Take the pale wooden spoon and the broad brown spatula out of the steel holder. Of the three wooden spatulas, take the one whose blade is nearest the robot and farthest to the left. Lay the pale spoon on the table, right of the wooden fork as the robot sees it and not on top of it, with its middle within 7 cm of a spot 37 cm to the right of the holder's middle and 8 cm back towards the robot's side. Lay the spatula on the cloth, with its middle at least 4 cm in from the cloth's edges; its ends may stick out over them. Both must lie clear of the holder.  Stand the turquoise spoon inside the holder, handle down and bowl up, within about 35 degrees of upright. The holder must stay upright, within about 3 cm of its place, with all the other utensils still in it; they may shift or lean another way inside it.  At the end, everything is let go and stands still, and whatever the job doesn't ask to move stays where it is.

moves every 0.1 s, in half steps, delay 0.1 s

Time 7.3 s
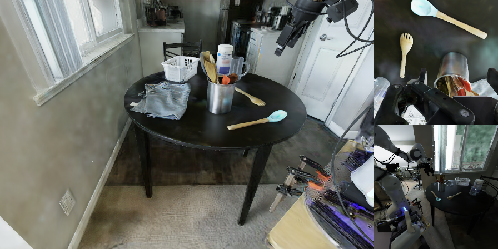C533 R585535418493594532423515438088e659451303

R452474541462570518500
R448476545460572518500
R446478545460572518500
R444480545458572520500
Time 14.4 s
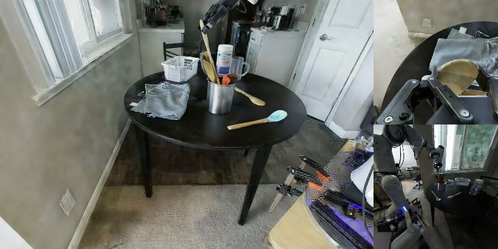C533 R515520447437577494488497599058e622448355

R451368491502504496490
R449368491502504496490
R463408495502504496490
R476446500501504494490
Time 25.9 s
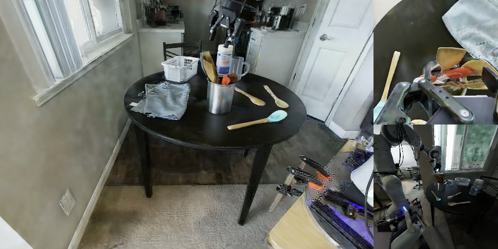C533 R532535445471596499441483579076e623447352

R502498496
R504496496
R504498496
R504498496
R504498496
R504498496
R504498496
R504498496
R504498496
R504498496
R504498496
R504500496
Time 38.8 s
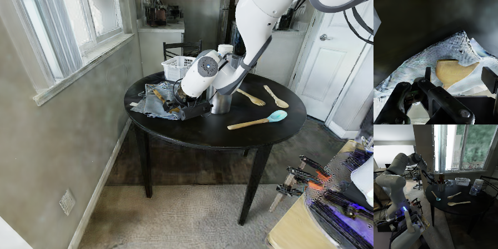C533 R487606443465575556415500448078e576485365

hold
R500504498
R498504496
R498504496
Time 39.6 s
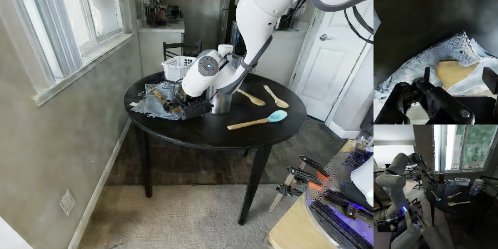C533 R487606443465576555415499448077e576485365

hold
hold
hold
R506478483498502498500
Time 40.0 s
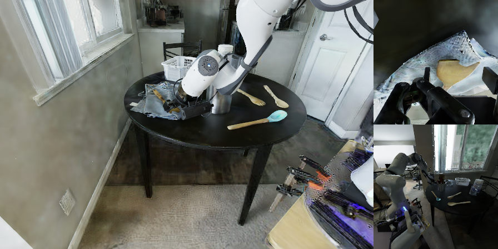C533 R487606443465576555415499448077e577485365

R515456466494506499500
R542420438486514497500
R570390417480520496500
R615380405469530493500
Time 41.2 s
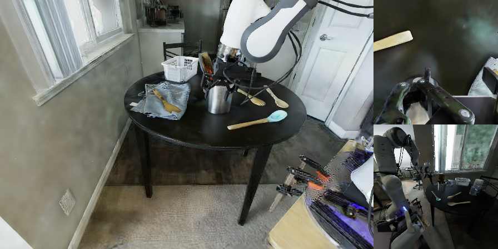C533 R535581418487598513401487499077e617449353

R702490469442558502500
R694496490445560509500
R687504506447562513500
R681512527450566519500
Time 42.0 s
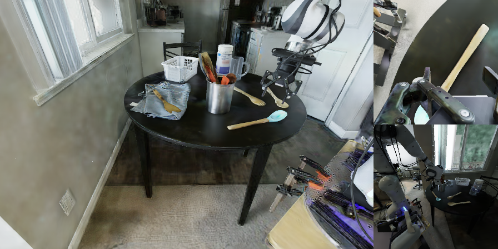C533 R597585422463589474426488566077e635446353

R650548600457570530500
R640550601460564528500
R630552600462560526500
R600544581468546519500
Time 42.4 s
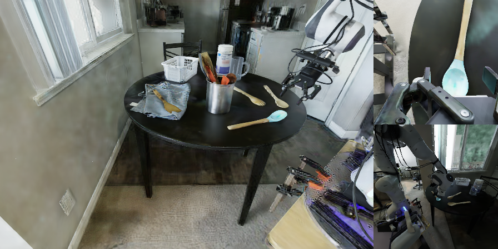C533 R619590434441577478455491589077e639451367

R575536565473534515500
R540524544479518508500
R517514531484508504500
R504506520488504501500
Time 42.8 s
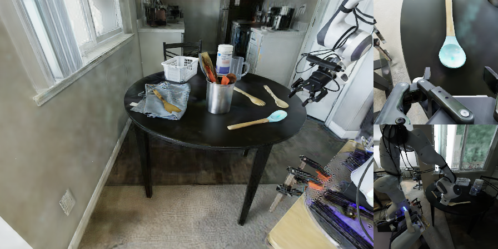C533 R628594440433572480467495594077e642457378

R501500514490504501500
R503500510490504499500
R503500510490504499500
R505502508490504499500
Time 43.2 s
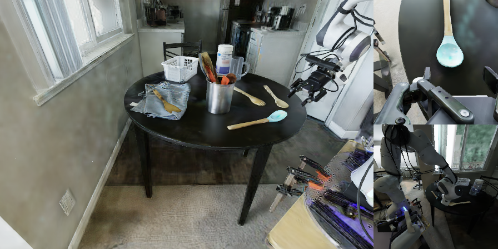C533 R628594441432571480468496595077e642458380

R505504506492502499500
R504504502494500499500
R502504500
hold
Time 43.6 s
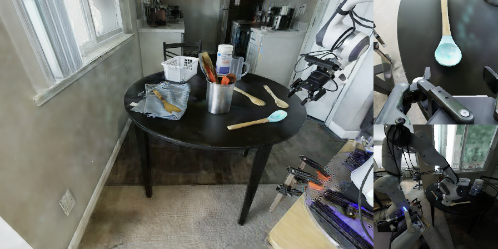C533 R628594442432570479469499595077e642459381

R502500496
R502498496
R504496496
R504496496
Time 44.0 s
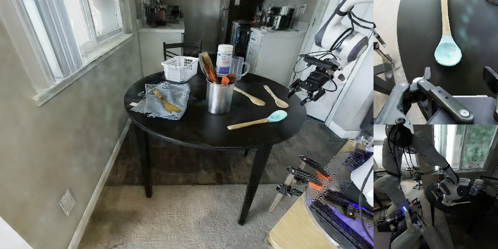C533 R628595442432570478469500595077e642459382

R502496496
R500496496
R500496498
R500496498
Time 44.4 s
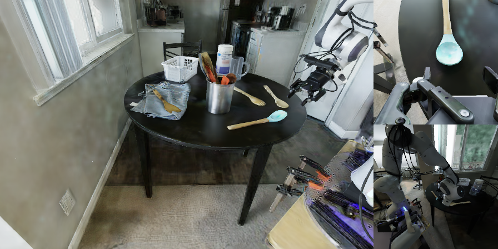C533 R628595442433570478468500595077e642459382

R500496498
R500496498
R500496498
hold
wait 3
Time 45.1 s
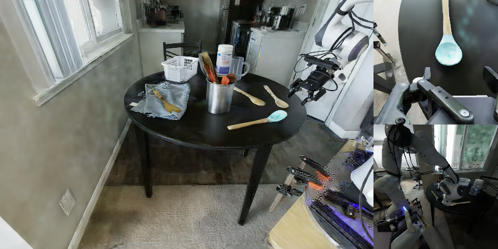C533 R628594442433570478468500595077e642459381

hold
R485514493
R473528489
R453546486
R437564488502502498500
R431576492504504498500
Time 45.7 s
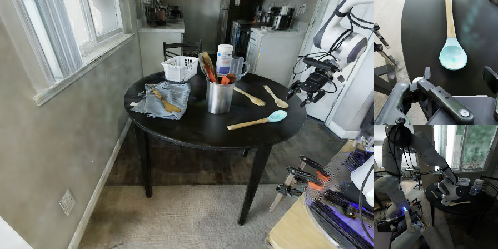C533 R624597439432569476468501595077e641460382

R431584492506504497500
R439580494506502497500
R447576495506502499500
R460564500506502499500
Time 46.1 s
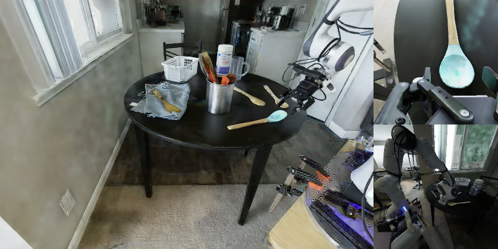C533 R615606436432570476469502595077e638462385

R468556503506502499500
R481542508508502497500
R489532511508502497500
R493524513508502497500
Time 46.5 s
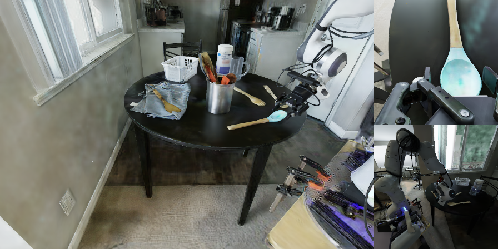C533 R611610435432570476469502595077e636464387

R495522513506502499500
R495520511506502499500
R495520511506502499500
R495520509
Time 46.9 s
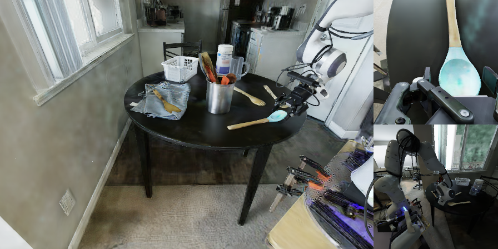C533 R611610436432570477469501595077e636464387

R496516504
R498510502
R498504504
R500498504
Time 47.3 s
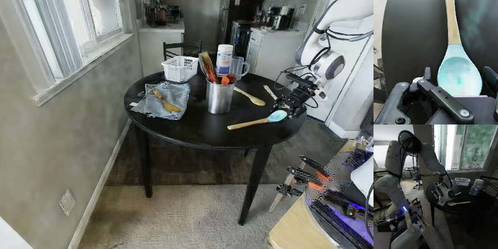C533 R611613436433571478469500595077e636465388

R501496506
R501496506
R500496504
hold
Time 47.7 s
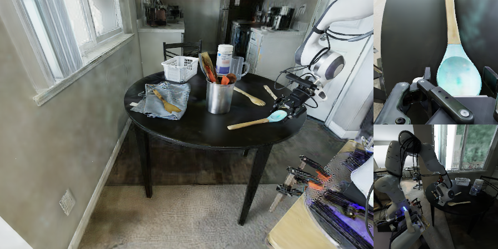C533 R611613436433571479469500595077e636465388

hold
R500498500500500500460
R500498500500500500460
R500498500500500500460
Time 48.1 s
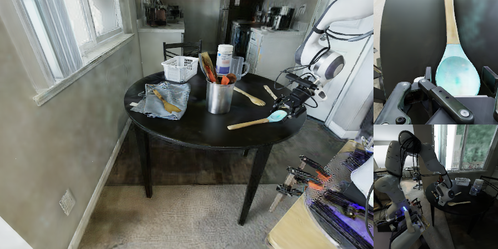C533 R611613436433571479469499595065e636465388

R500498500500500500460
R500498498500500500460
R500498498500500500460
R500498498500500500460
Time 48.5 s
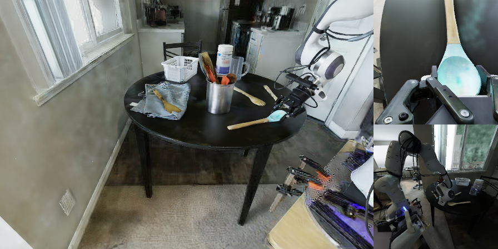C533 R611613437433571479469499595059e636465388

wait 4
R500468498
R500438498
R488386499498498496490
R479344492495496492490
R454312486494490482490
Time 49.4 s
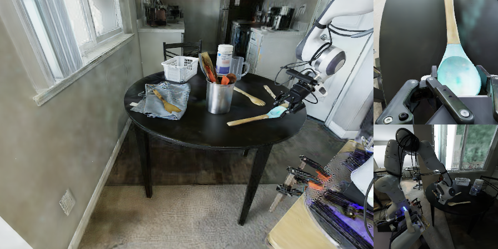C533 R610606439433571479469499595059e636461384

R434300482494488474490
R414304478493484469490
R401314475490482463490
R399324477492480461490
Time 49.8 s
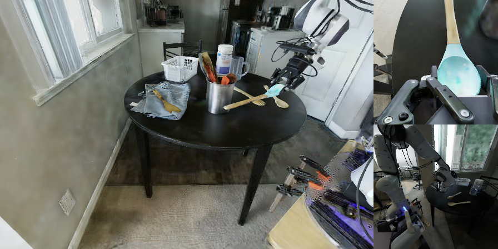C533 R599578440443578474463504593059e635450366

R400332487492478459490
R405336495500478456490
R408338503504476455490
R410340505514472454490
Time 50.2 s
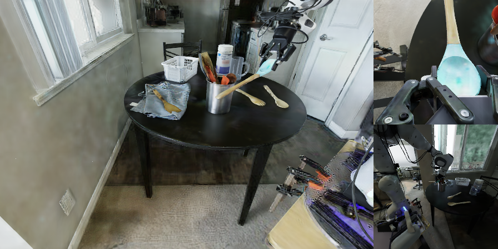C533 R582552438463587469453512588059e634446353

R410338507522468454490
R412340506534464453490
R414340506544460454490
R422350505552458457490
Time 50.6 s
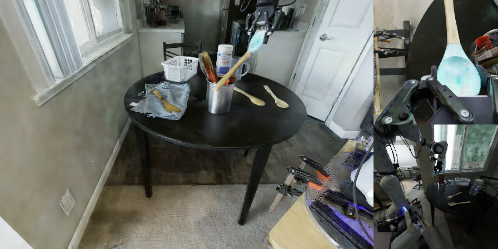C533 R565525438490598480439510578059e631445347

R428358505555458461490
R442376503553462465490
R450388505549464469490
R467416507538472474490
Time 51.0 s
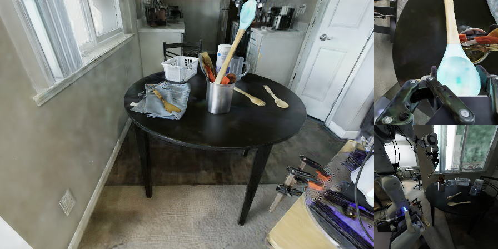C533 R553505437508599510423500564059e629444343

R477436508528480479490
R493464511517490486490
R501482512507496489490
R507492511503500492490
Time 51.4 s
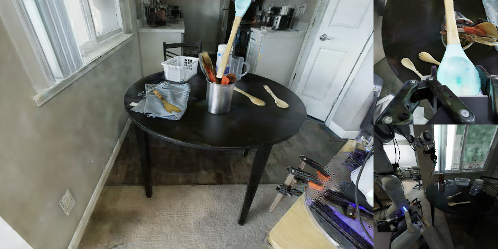C533 R549498436512597522418497557059e628444341

R507496509501502494490
R507496507499502494490
R507496507499502494490
R505496508
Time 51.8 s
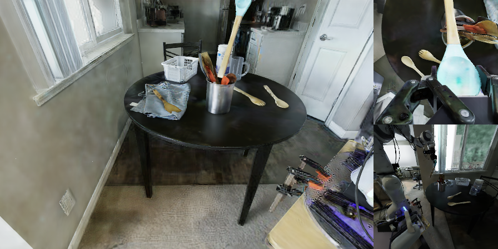C533 R550497437513596523418498557059e628444341

R499498506
R496502504
R496502502
hold
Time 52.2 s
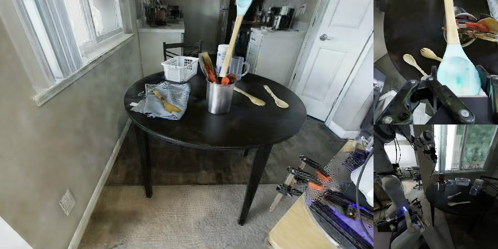C533 R550497438515596523418500557059e627444342

hold
hold
hold
hold
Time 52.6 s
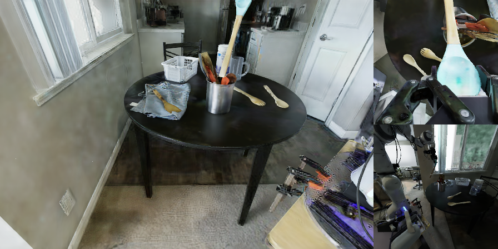C533 R549497438515596523418500557059e627444342

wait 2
R491498511510500495490
R480496522517500490490
R458492542529500483490
R437492558536500478490
R424496569544500474490
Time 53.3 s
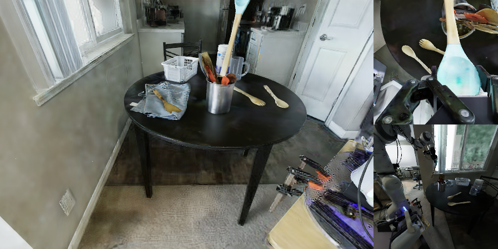C533 R548495441522592532418499557059e625445343

R419504574548500471490
R437528556544500472490
R457548538538500474490
R478564520525500484490
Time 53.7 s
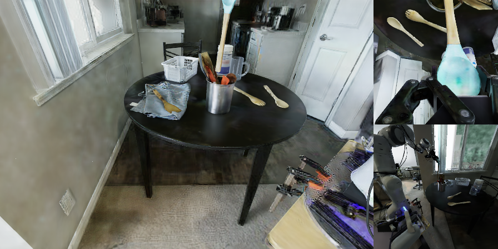C533 R537497450536575555418497557059e616448350

R493570509515500489490
R502572502508498495490
R502574500
R498582496
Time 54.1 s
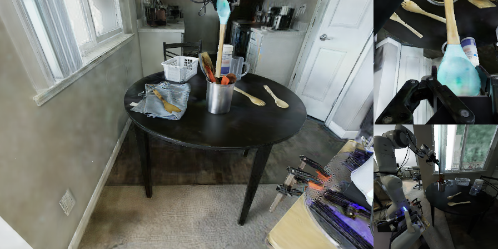C533 R536505451541570559419498559059e612450352

R497592494502494500490
R495602490504494498490
R493612489504494498490
R491614487506494497490
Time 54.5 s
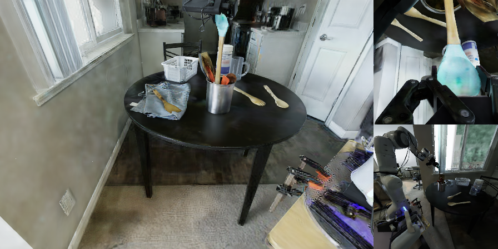C533 R536517451541568560419497559059e611451353

R489612485506494497490
R489608485506494497490
R491604485506494495490
R491600487506494495490
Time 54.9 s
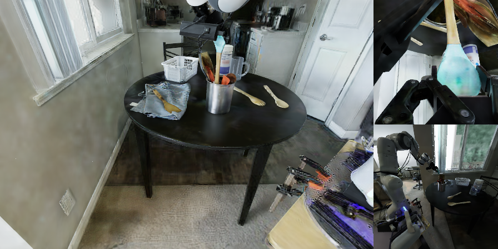C533 R535533448543565563419497559059e607453355

R491596487508494495490
R493582489506494497490
R495570490504494498490
R497546494
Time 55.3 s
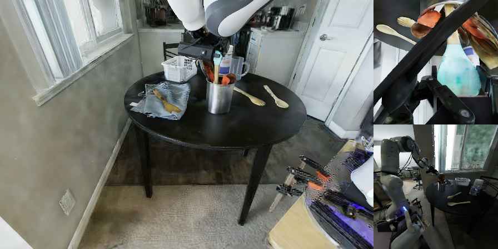C533 R533544447545561566419497558059e603456357

R500528496
R502516498
R502512498498494502490
R502512498498494502490
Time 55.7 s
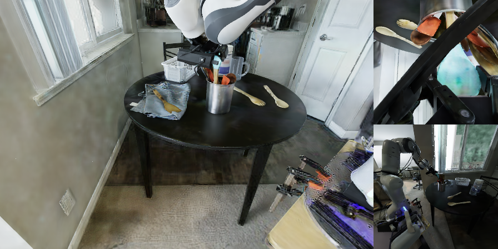C533 R533547447545560566419497558059e602457358

R504510498
R506506497
R506500495
R506496495
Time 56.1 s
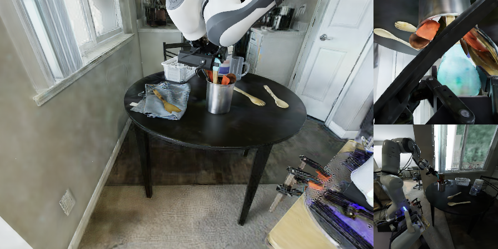C533 R533549447544560567418497556059e602457358

R504494496
R502496498
hold
hold
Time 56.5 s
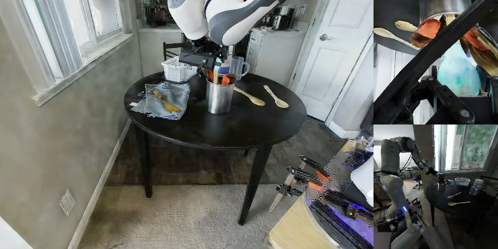C533 R533548446543560567417497556059e603456357

hold
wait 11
R498502500498502500516
R498500500498502500516
R498500500498502500516
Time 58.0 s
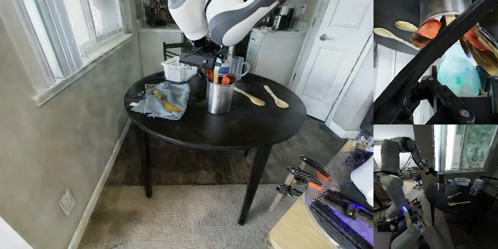C533 R534548446543560567417497556065e603456357

R498500500498502500510
hold
hold
hold
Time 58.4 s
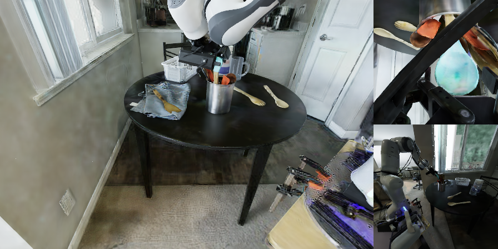C533 R533548446543561567417497556076e603456357

hold
hold
hold
hold
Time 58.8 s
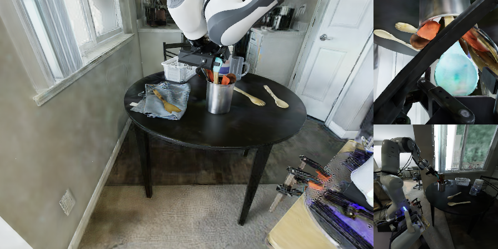C533 R533549446543561566418497557076e602456357

R502496500
R495490490
R488484481
R474470460
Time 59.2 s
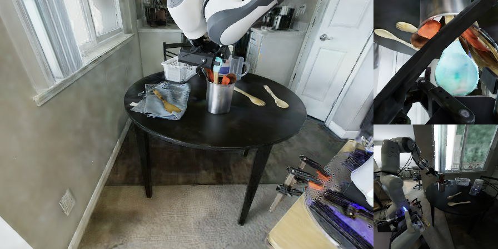C533 R533548446544561566418497557076e602456357

R462460443
R448444423
R441434411
R439428407
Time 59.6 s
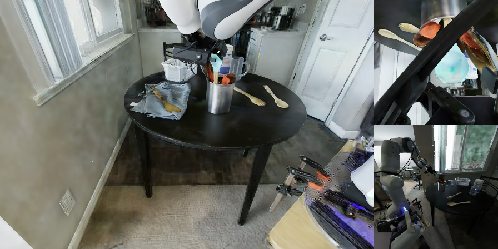C533 R528543439544561566418498557076e601456355

R441426407
R448434421
R455442432
R465458451
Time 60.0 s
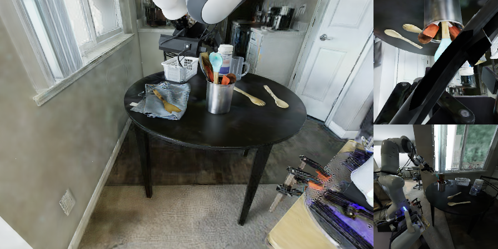C533 R519533425544561566417498556076e599456351

R473470464
R482484482
R489494491
R494498497
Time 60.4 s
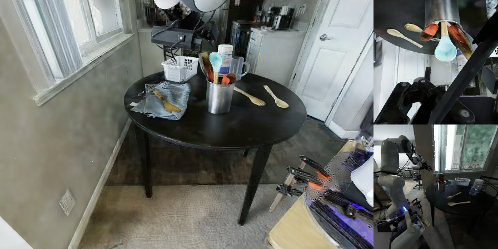C533 R515528420543561566417498556076e598457349

R496498498
R496498498
R496496496
R496498496
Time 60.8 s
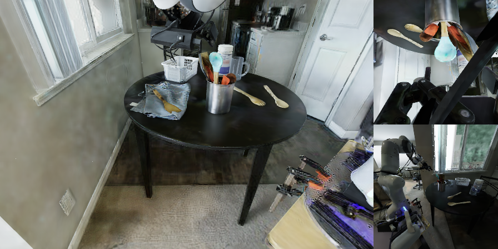C533 R515528420544561566418498557076e597457350

R498498496
hold
hold
hold
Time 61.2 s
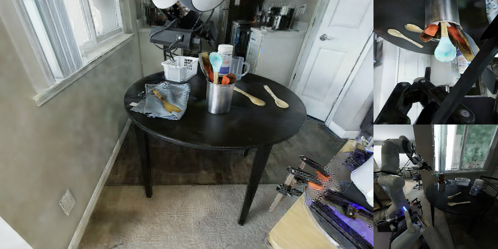C533 R515528419544561566418498557076e597457350

hold
hold
hold
hold
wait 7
